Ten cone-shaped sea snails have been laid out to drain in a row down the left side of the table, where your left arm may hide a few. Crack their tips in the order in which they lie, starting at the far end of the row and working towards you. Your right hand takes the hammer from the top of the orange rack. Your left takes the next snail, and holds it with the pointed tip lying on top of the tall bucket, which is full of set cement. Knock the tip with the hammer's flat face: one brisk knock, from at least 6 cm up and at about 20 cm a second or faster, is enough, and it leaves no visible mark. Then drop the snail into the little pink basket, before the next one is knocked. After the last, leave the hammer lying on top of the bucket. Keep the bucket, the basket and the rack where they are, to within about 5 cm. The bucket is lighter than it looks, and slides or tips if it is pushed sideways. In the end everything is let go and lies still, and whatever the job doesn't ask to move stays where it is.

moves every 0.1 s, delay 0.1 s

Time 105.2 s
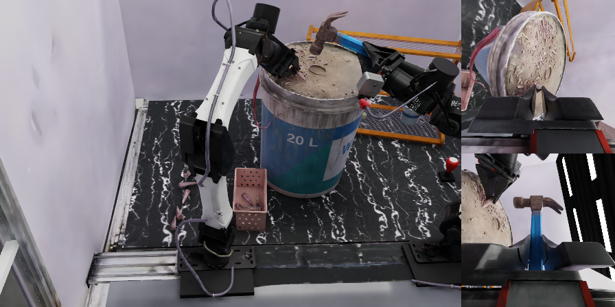C540 R576627496425472560526404488025 L543653516542557571559424526014

L497504498
L497504498
L497503498
L497503498
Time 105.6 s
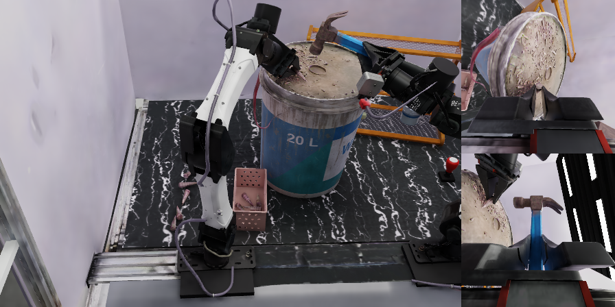C540 R576627496425472560526404488025 L543653516541557571560424526014

L497503498
L497503498
L498503498
L498502498
L498502498
L498502498
L498502499
L498502498
L498502498
L498502499
R493544502491500480490 L498502499
R487588504483500460490 L498502499
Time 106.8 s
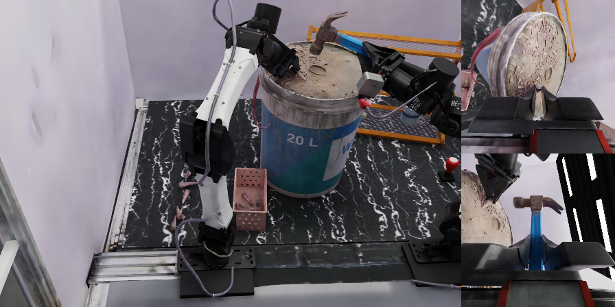C540 R576628496425472560526404488025 L543653516541557571560424527014

R488578504485500464490 L498502499
R492552503490500476490 L499502498
R499480504500499503490 L499502498
R502430507505499522490 L499502499
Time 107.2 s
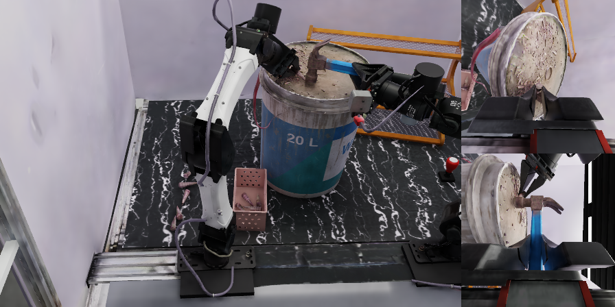C540 R574643498422496562504400498025 L543653516541557571560424527014

R502432506505498521490 L492492495501499500490
R505439502505499520490 L485483491504498500490
R509457497504499515490 L471468479507497501490
R507472496503499510490 L460453468511496500490
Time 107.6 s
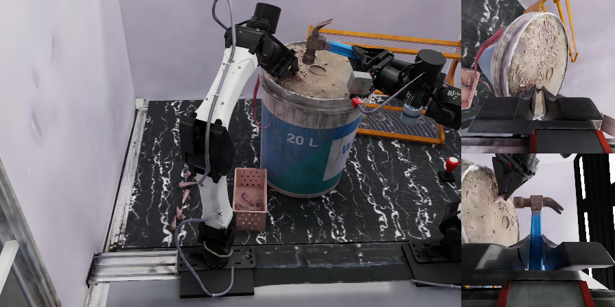C540 R572632500423486562515401496025 L541653514539559570562427528014

R506478496502499507490 L456453460513497502490
R506478496502499507490 L459454456515499503490
R506479496502499507490 L467477457512503507490
R506482497502499506490 L472498461508506511490
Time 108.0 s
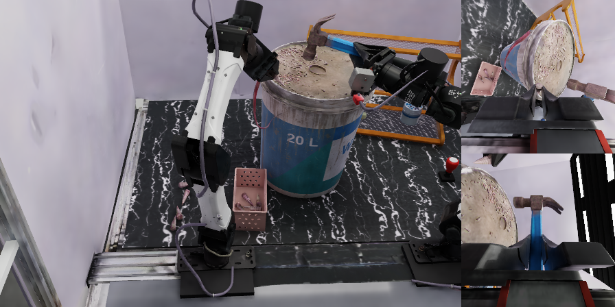C540 R573629500423483561518402496025 L526648500530562573568433529014

R504489498502499504490 L479527471503509515490
R503496499 L485548478499511518490
L491562489498513519490
R501502501 L496565497499514518490
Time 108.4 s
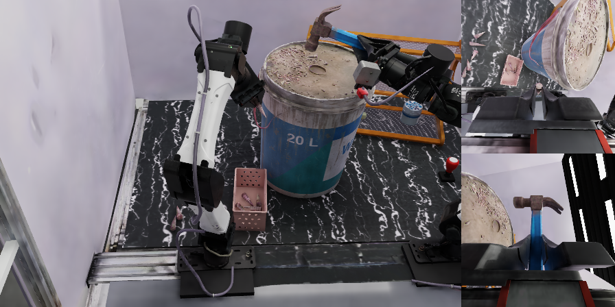C540 R574625499423478560523403494025 L516662486522573565583452527014

R500503501 L501568506502515516490
R499504501 L506566514505516514490
R499504501 L510566522509514510490
R499504501 L513566527511513507490
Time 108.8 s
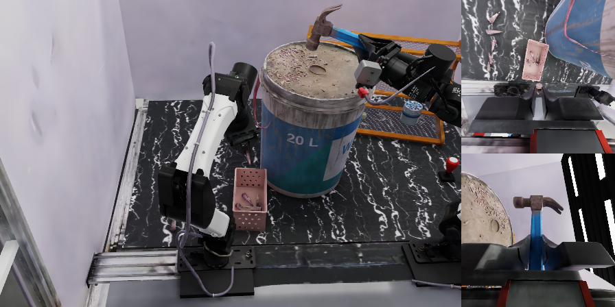C540 R574625499423477560524403494025 L511692477510588547596480518014

R499504500 L516558531514509501490
R499504501 L518548534515506497490
R499504501 L521529537518503493490
R499504501 L523515537518501490490
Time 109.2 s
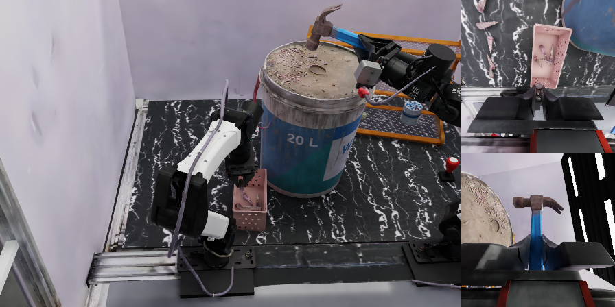C540 R574625499423477560524403494025 L509717474503592540600494506014

R499503500 L523499536518500488490
R499503500 L522490534517499488490
R499503501 L521485531516498488490
R499503501 L520486528514498488490
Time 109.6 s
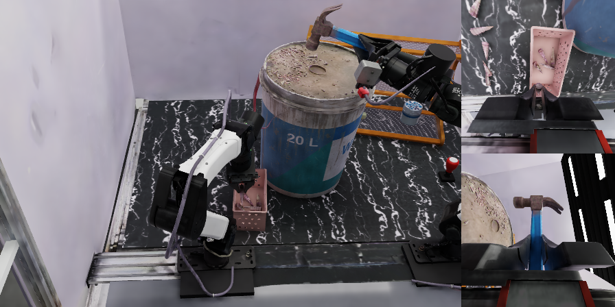C540 R574625499423477560524403494025 L510722477503590544600494504014

R499503500 L519487525513498489490
R499503500 L519487524512498489490
R499503501 L518488523511498490490
R499503501 L516489520510498490490
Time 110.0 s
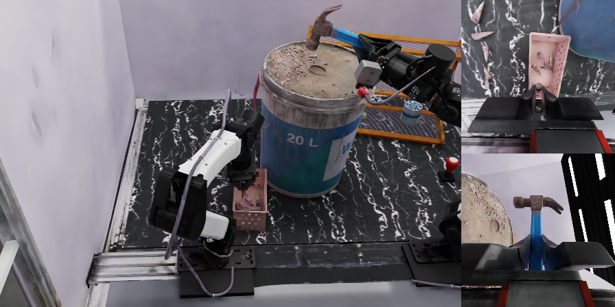C540 R574625499423477560524403494025 L511721479505588547600492504014

R499503501 L514490517508499492490
R499503500 L511492514506499494490
R499503501 L508494510505500496490
R499503500 L505496507503500498490
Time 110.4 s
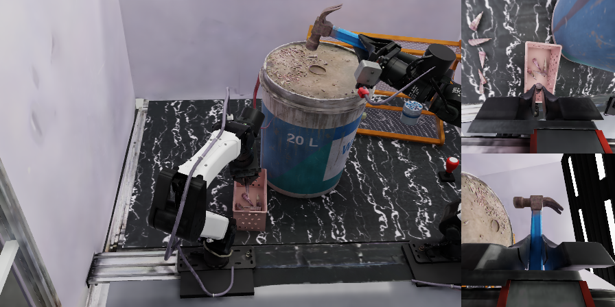C540 R574625499423477560524403494025 L514720482509585552599486505014

R499503500 L503498504
R499502500
R499502500
hold
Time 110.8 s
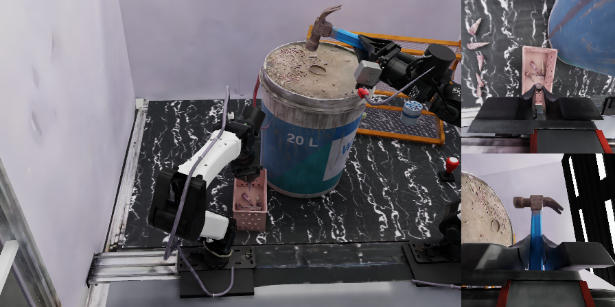C540 R574625499423478560523403494025 L515719484511583555599484505014

hold
hold
hold
hold
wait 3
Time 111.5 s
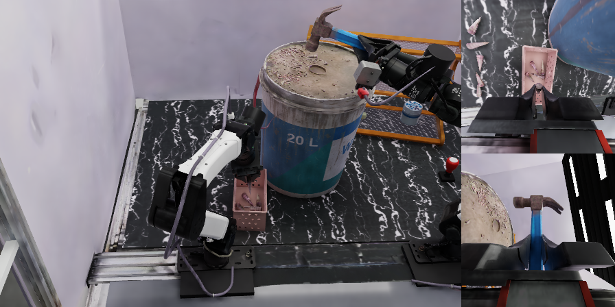C540 R574625499423478560523403494025 L515719484510583554599485505014

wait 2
L499510498
L499521497
L499532497
L499538498
L501525502502500499518
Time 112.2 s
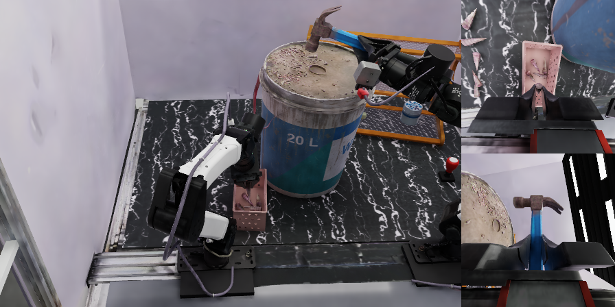C540 R574625499423478560523403494025 L514725482510585552599486505014

L502511506504500498518
L503501508504500497517
L503500506503500498500
L501503503
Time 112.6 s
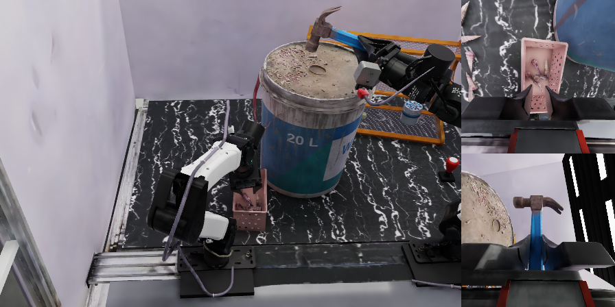C540 R574625499423478560523403494025 L514729482510584553599485504031

L500503502
L499504501
L498495500500501500500
L497485500499502500500
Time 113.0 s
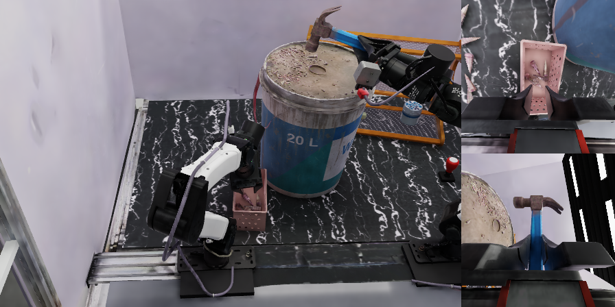C540 R574625499423478560523403494025 L515730483511584554599485504031

L488474503499503500500
L479464506498503500500
L465470514498506501500
L457482517496509502500
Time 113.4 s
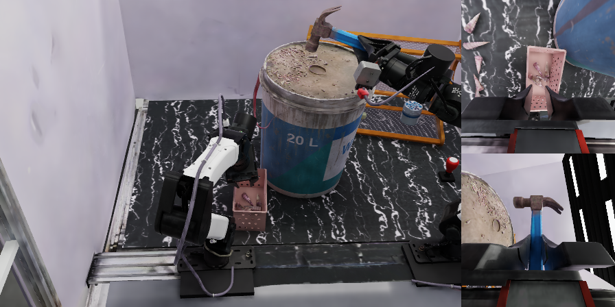C540 R574625499423478560523403494025 L510723486511583555598483505031

L450501524495517503500
L449512531494524504500
L450516540498532503500
L451515551503538502500
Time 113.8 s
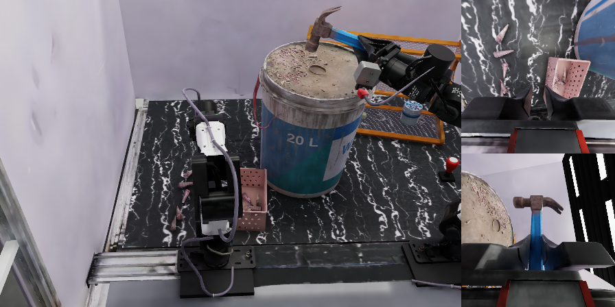C540 R574625499423478560523403494025 L492726492511589545599486503031

L451514557509541501500
L450514560512542500500
L457514552512537499500
L465513542511532499500
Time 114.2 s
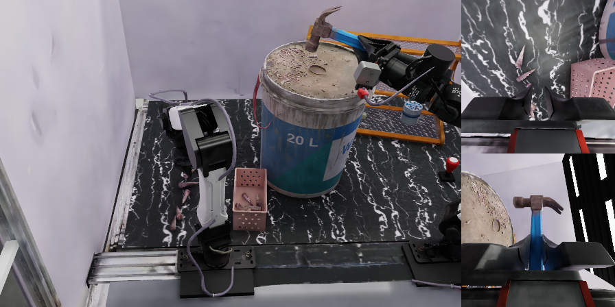C540 R574625499423478560523403494025 L475735506525589537595485474031

L482505527510523499500
L494498516508516498500
L501493508506509497500
L502491506504506497500
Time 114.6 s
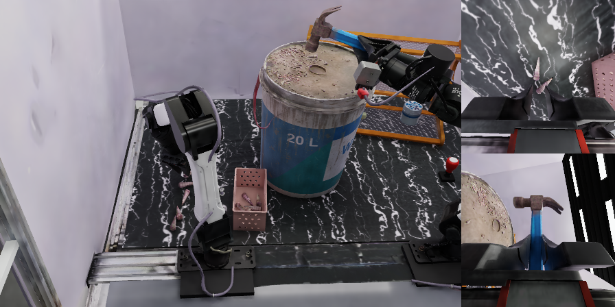C540 R574625499423478560523403494025 L468740514532587537588487454031

L502492505503503497500
L501492504502502496500
L502492504502501496500
L502493503501501496500
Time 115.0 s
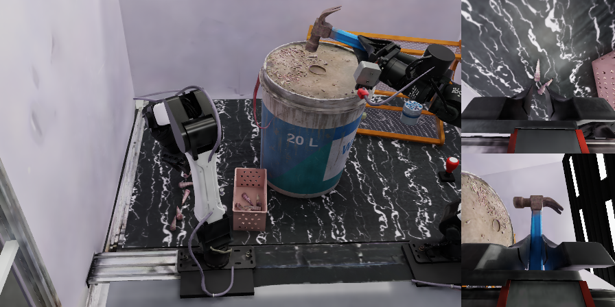C540 R574625499423478560523403494025 L468739515533586538586489451031

L503497499500500497500
L504500497
L503501496
L502502497
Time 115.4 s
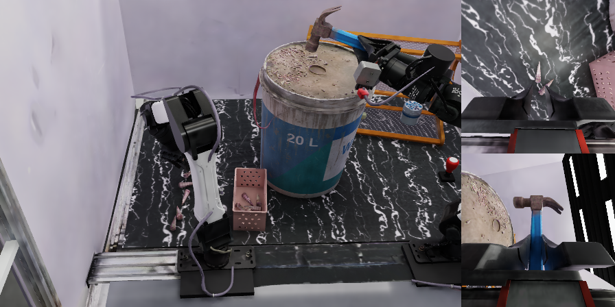C540 R574625499423478560523403494025 L468738516535585540586488450031

L500502498
L500501498
L500501498
L500501498
L500501498
L500501498
L500501499
L500501499
L500501499
L501501499
L501501499
L501501499
L500501499
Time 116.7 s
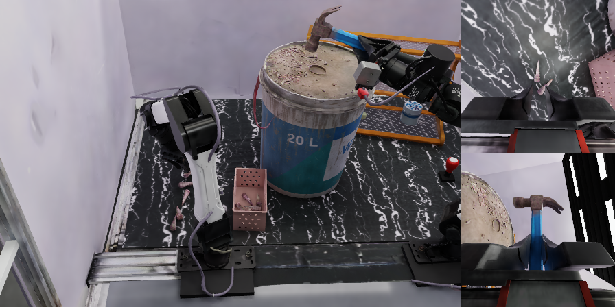C540 R574625499423478560523403494025 L468738516536585539586487450031

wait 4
L501503502502503501500
L503506504504506502500
L504510506507508503500
L504513510510510505500
L503515513511510505500
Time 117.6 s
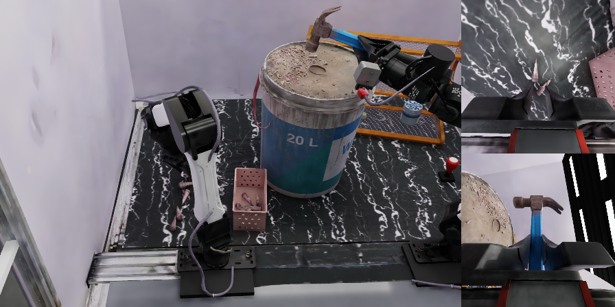C540 R574625499423478560523403494025 L469741514536585538585487449031

L502515515512509505500
L501513517512508505500
L502514516511507504500
L501509514509506503495
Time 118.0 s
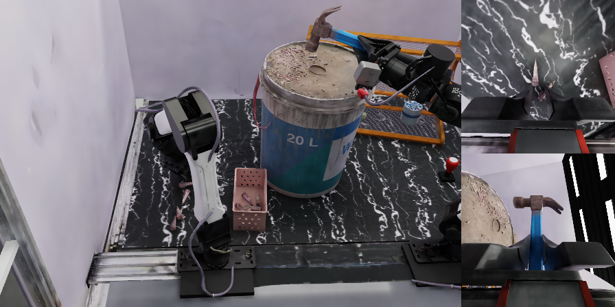C540 R574625499423478560523403494025 L469746514535584541583493445031

L502505513507505502495
L503504510505505501500
L504504507503504500500
L505504506502504500500
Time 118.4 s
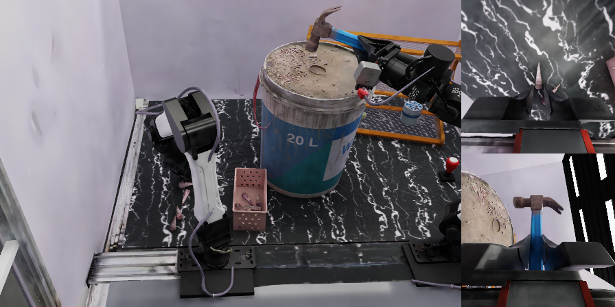C540 R574625499423478560523403494025 L469747516534583545583497444027

L505504506502504500500
L504503505502504500494
L504503502501503500494
L503503500500501499475
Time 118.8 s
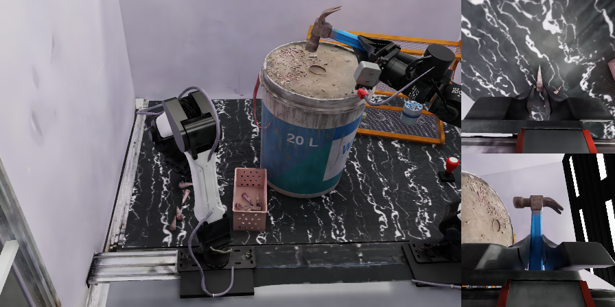C540 R574625499423478560523403494025 L469747518534582546581499441023

L502503499499501500478
L501503498499500500486
L501503498499500500487
L501503498499500500487
L500487500500499500490
L500472501501498500490
L503444498501495499490
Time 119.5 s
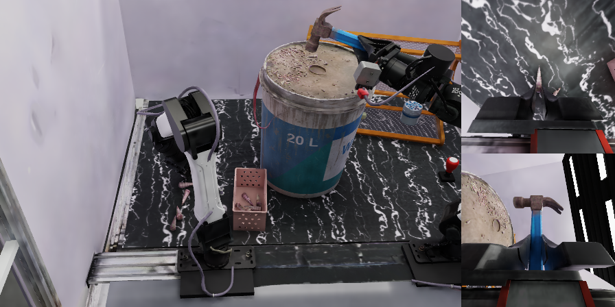C540 R574625499423478560523403494025 L469747518535581547581499441014

L505417496502492497490
L507393494504487496490
L511386488504483493490
L521392477501481488490
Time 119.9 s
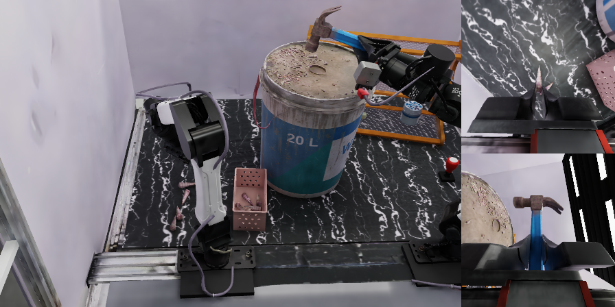C540 R574625499423478560523403494025 L470728518533580551584500445014

L529400469498479484490
L535405465497478481490
L539405464498477479490
L543405462499477477490
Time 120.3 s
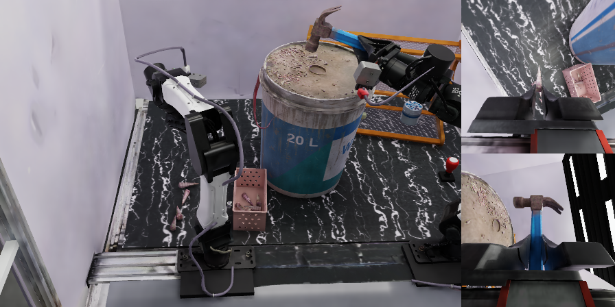C540 R574625499423478560523403494025 L476699513532575558591493460014

L546406462499477475490
L551410462499479473490
L555414462498480472490
L560420462496483470490
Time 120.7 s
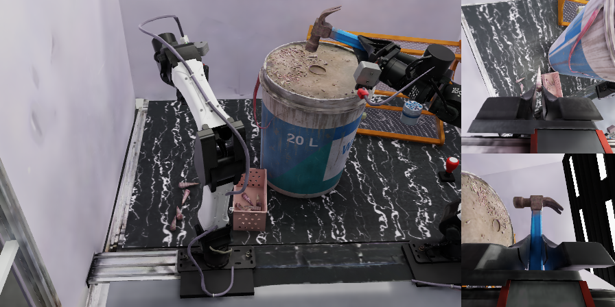C540 R574625499423478560523403494025 L488672506534567566594475477014

L563424463495486468490
L566432466491490467490
L568440470488493466490
L569454478483497467490
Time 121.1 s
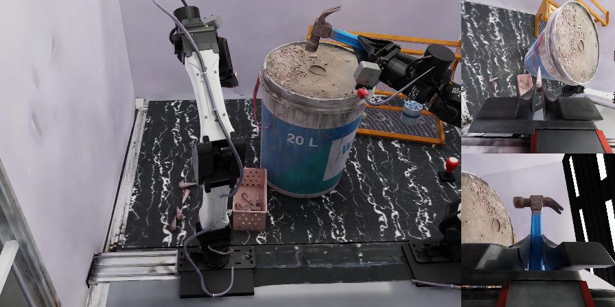C540 R574625499423478560523403494025 L507650498546558567586451484014

L569464484479499468490
L567477491476499472490
L566484497475499476490
L558495504476497482490
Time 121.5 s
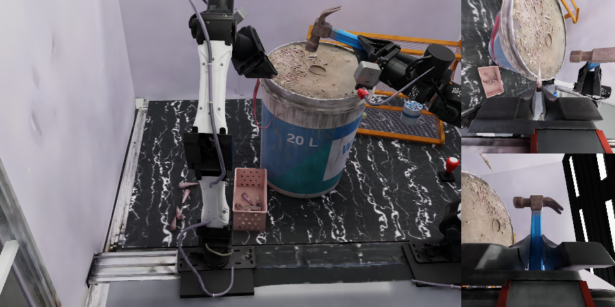C540 R574625499423478560523403494025 L531643495565557550569428493014

L549501511478495487490
L534507515482493492490
L524513516485492496490
L513513513489492499490
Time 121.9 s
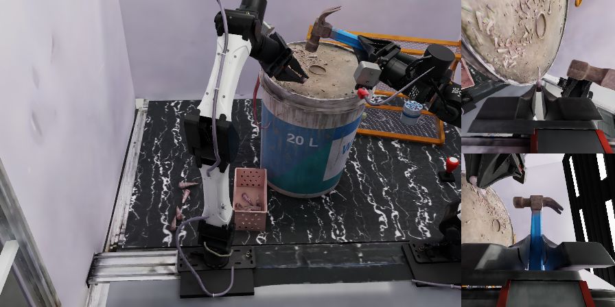C540 R574625499423478560523403494025 L548648496573561531561421512014

L507511510493493500490
L501505508497494501490
L498502506499494501490
L497501505500495501490
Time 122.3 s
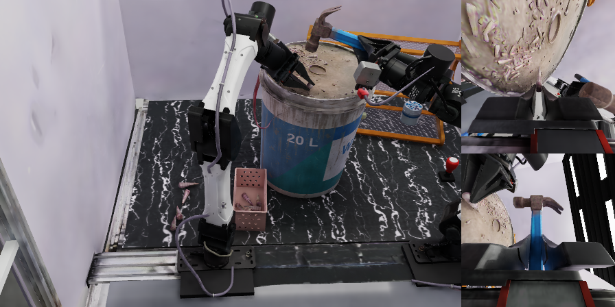C540 R574625499423478560523403494025 L551653497572564525560424523014

L497503505500495502490
L496503505500495502490
L495502504500495503490
L495502504500495503490
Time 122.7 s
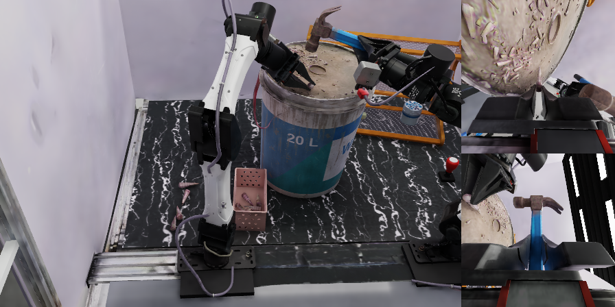C540 R574625499423478560523403494025 L552653498573564525560423524014

L495502504501495503490
L495502504501495503490
L495502504501495503490
L495502504501496503490
L495502503501496503490
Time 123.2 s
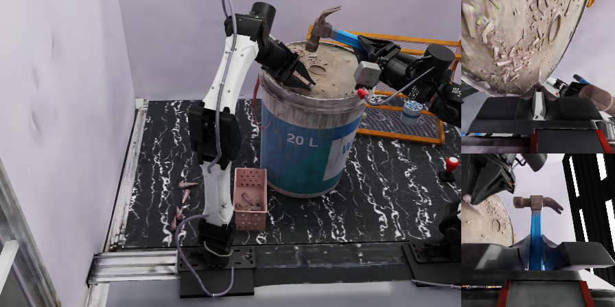C540 R574625499423478560523403494025 L552653498573564525559423524014

L495502503501497503490
L495502503501497502490
L495502503501497502490
L496501502
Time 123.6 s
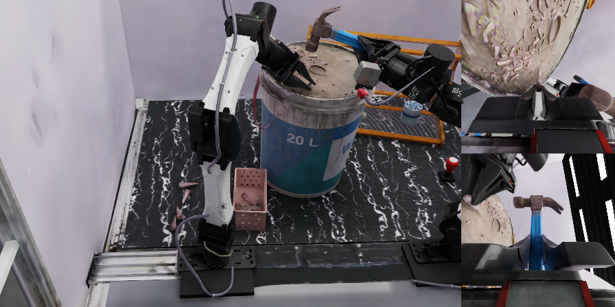C540 R574625499423478560523403494025 L552653498572565526560424525014

L497501500
L498501500
hold
hold
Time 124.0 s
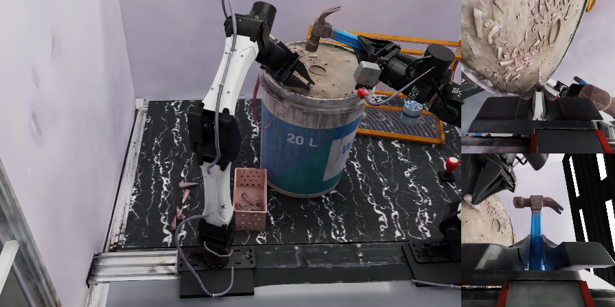C540 R574625499423478560523403494025 L551654498571565528560424525014

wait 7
R503501502500501500490 L499504499
R506502505 L499507499
R504548505489501480490 L500507499
R502595506479501461490 L500506499
R500585504481501465490 L500506500
R499560502487500476490 L500506500
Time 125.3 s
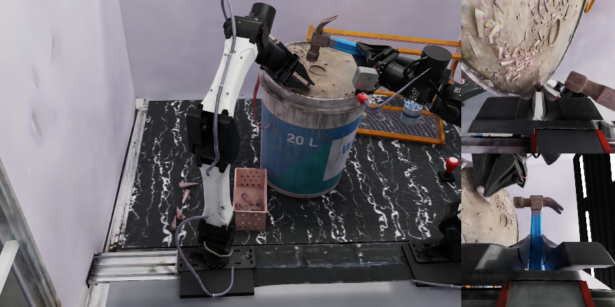C540 R574635501422493562510400501025 L551654498571564529560423523014

R507493493507501507490 L500506499
R513447484521501530490 L500506499497500501490
R513448484521501529490 L492496496499498500490
R513446487517501525490 L485487493501495499490
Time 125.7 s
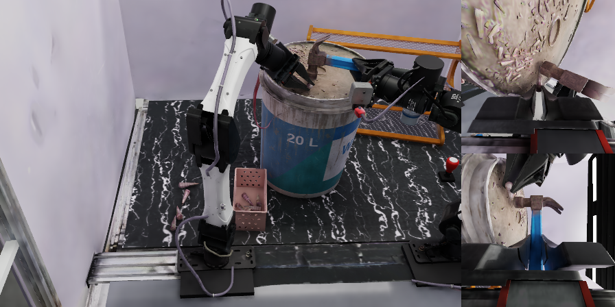C540 R574640500421494562508400500025 L551654498571564529560423523014

R515453492512502518490 L468472485505488499490
R515468496508503511490 L456458476509483498490
R511481498505503506490 L451459469509478498490
R508488499503503504490 L453463464509477496490
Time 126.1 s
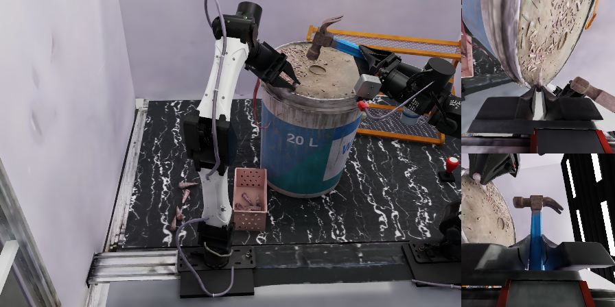C540 R575630497424475559524403490025 L539652497562568539559427534014

R507492499502502503490 L460487465503476496490
R505494498 L465510471496475497490
R503497498 L473539481488476498490
L478552490484477498490
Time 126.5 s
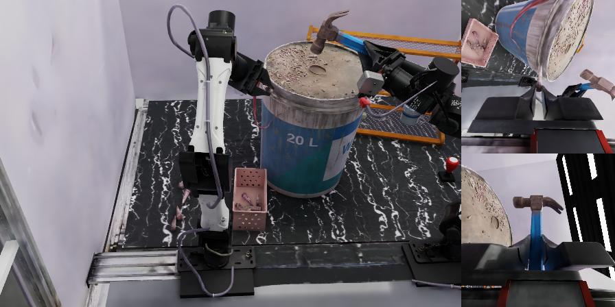C540 R577627497426471561527405487025 L523652485545570555548429551014

R497502500 L484563497481480499490
R496504500 L488566503481482499490
R496504500 L495569508481485500490
R496504500 L499572513482487501490
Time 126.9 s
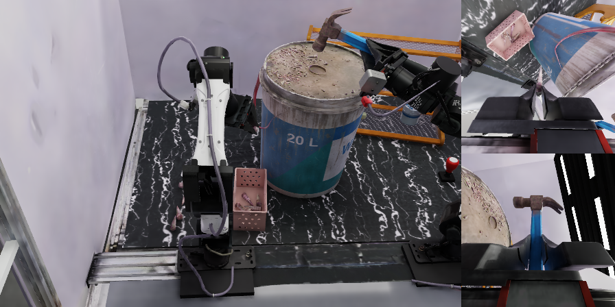C540 R578626497426470561528405486025 L515678479529588539536453580014

R497504501 L504573518483491503490
R497504501 L508574522483493504490
R497504501 L512566525487496503490
R497504501 L513559527490497502490
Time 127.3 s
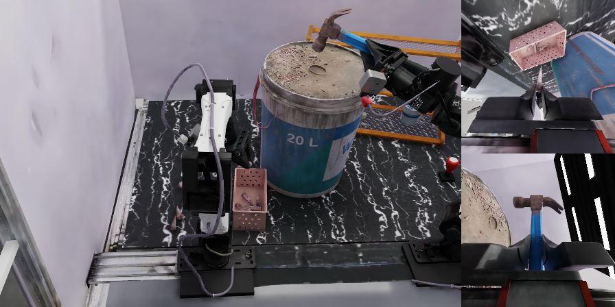C540 R578626497426470560528405486025 L512705477517598512530483594014

R497504501 L514539526498499500490
R498503501 L515522524504500498490
R499502500 L515506521508500495490
L515500517507500494490
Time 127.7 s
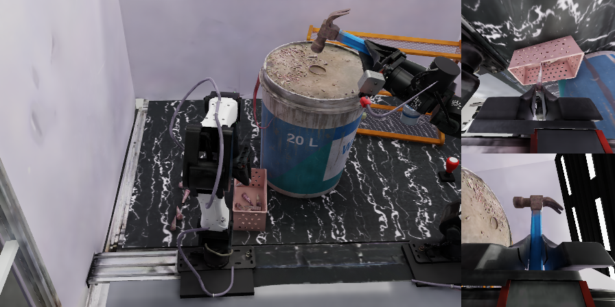C540 R577627497426470560527405487025 L512720480510599500528498596014

L514497514506501494490
L514495512505501494490
L514495511505501494490
L515495511505501493490
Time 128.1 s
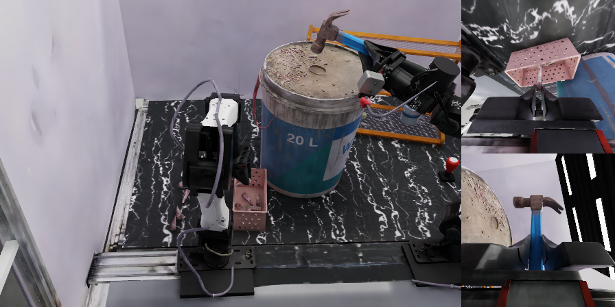C540 R577627497426471561527405487025 L512721481509600501527496596014

L513495509505501494490
L511495507503501495490
L508496504502501496490
L505497502501501497490
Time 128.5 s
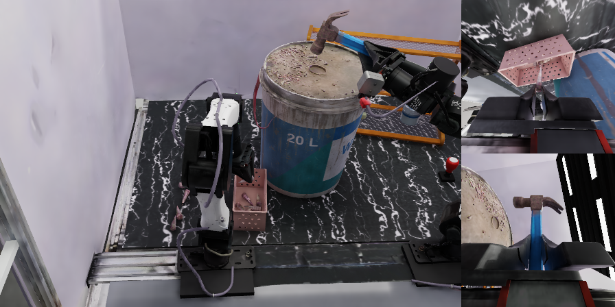C540 R577627497426472561526404487025 L515721484513599505528492596014

L502497501
L501498501
hold
L499498501
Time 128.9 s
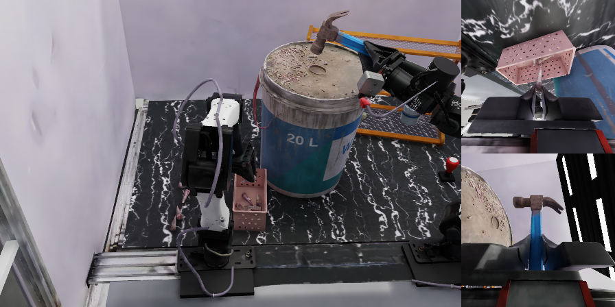C540 R577627497426472561526404487025 L516720484515599505528491596014

L499499501
hold
L499499501
L499499501
L499499501
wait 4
L499511501
L498523501
L498534501
L498543497
L498533498499499501519
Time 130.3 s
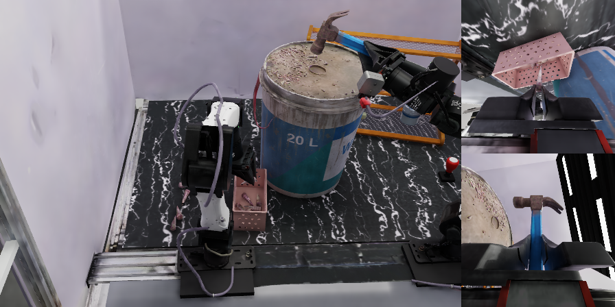C540 R577627497426472561526404487025 L516725484515599506529490595014

L499520500500499501519
L499510500501499500517
L498508498
L498508495
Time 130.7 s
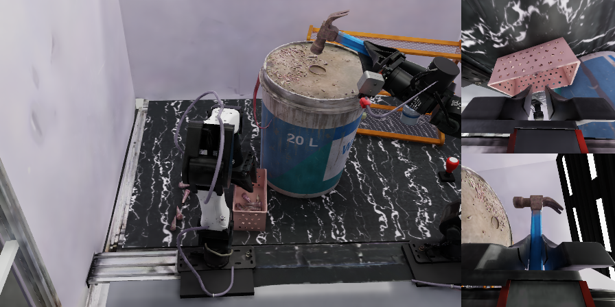C540 R577627497426472561526404487025 L516729485515599507529489595032

L498509493
L498507493
L497498496
L496488500499499501500
